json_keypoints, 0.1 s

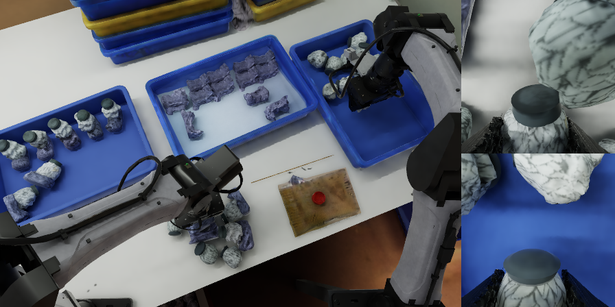R 469 -331 50, -2 0 -100, 36 -93 0, 43. L 213 69 23, -1 0 -100, 34 -94 -1, 44. Camera 103 2 702, 35 -1 -94, -2 -100 0
{"right": {"points": [471.1, -330.4, 170.2, 457.6, -301.7, 50.3, 480.3, -360.0, 50.1]}, "left": {"points": [214.6, 68.8, 143.1, 223.8, 39.3, 22.9, 202.1, 99.4, 23.4]}}

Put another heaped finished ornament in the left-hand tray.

{"right": {"points": [475.2, -330.3, 140.3, 463.4, -305.2, 20.3, 484.2, -356.8, 20.3]}, "left": {"points": [215.2, 70.8, 152.0, 224.4, 45.1, 31.6, 204.7, 99.3, 32.4]}}
